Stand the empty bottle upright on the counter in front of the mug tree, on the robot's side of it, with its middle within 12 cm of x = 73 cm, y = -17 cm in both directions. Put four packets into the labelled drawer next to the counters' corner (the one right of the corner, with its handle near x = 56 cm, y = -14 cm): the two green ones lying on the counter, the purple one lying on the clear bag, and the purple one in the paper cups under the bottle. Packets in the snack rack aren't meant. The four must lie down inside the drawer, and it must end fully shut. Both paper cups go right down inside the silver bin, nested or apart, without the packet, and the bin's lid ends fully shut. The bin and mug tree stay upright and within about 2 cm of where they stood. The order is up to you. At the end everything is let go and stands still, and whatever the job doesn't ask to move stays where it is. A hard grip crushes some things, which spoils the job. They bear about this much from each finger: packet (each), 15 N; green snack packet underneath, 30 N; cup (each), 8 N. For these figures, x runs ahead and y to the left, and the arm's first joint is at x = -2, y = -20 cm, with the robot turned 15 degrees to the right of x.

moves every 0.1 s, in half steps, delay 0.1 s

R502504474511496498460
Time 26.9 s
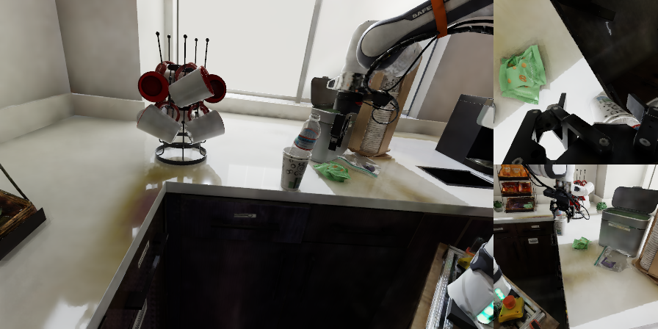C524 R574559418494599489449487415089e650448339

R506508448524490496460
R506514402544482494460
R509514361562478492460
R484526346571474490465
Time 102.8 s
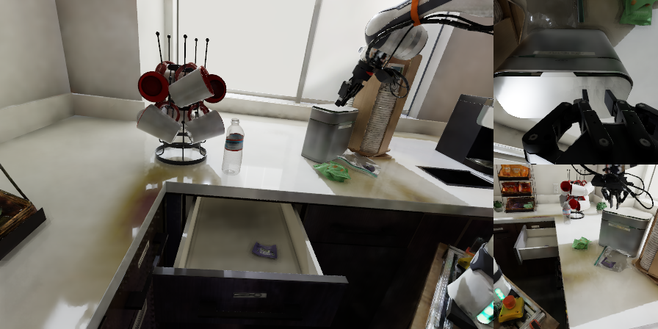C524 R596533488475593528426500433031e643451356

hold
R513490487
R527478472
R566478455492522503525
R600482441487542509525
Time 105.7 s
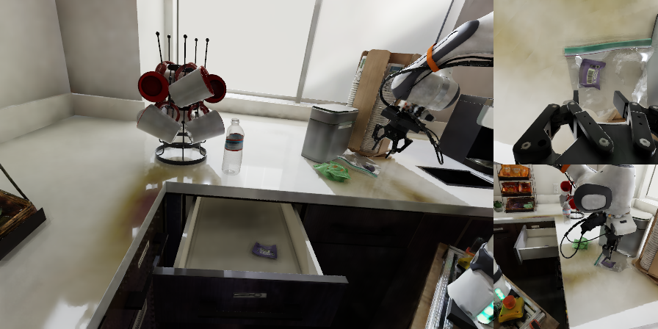C524 R644574471485597517432477570056e648451358

R499498496
R498496497
R498496497
R498496497
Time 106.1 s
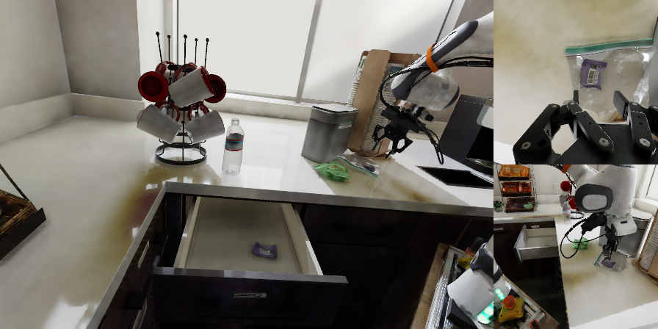C524 R644574471485598516432478570056e648451359

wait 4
R493518497500506500500
R486538497500514500500
R480562499502518499500
R479580505503520498500
R485586510502516496500
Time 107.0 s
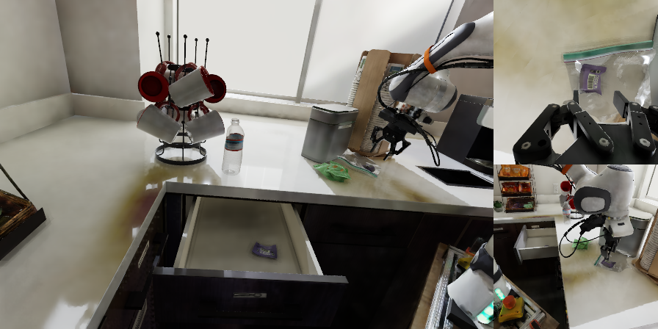C524 R642578470484597516437477574056e646452361

R490582514502510496500
R497568517504506495500
R501554519504502495500
R505534518505500497500
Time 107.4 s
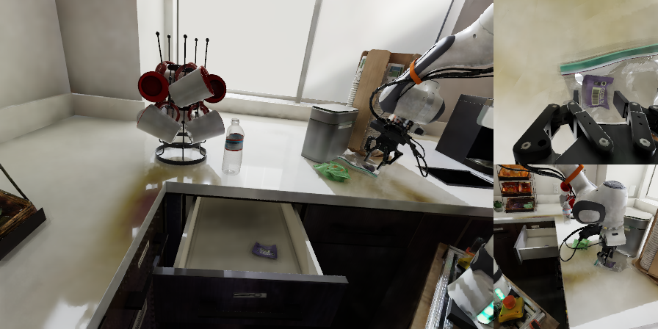C524 R639588470485598515441478578056e643454366

R508520519505498497500
R510512518507498495500
R508508516507498495500
R509508513507498495500
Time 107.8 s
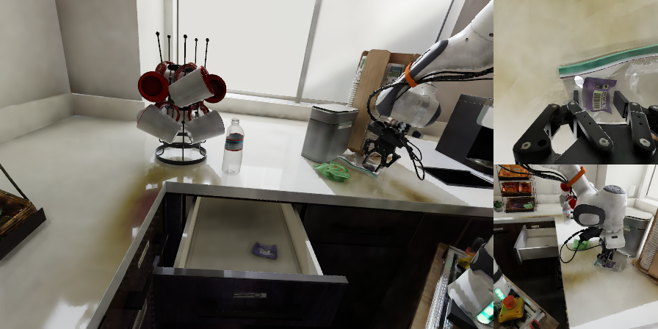C524 R639589471485598516441478578056e642455368

R509510513505496497500
R507510510505496497500
R505508507
R502506503
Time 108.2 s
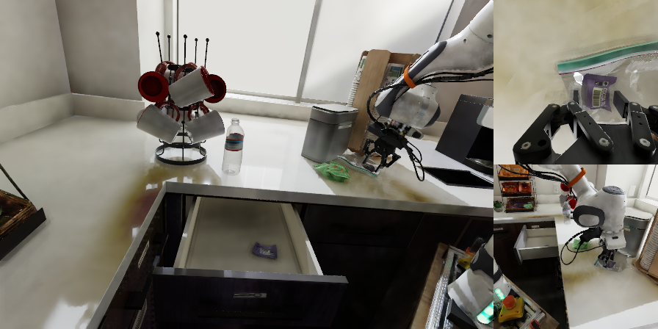C524 R640590472486597518440477577056e642455369

hold
hold
hold
hold
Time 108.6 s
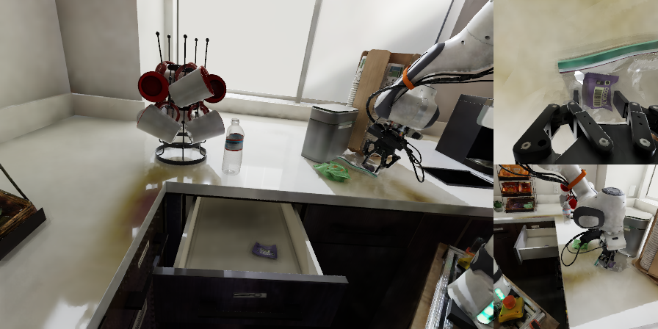C524 R640591472486597518440477576056e641456369

R499498498498502501487
R500498500498502501487
R500498500498502501489
hold
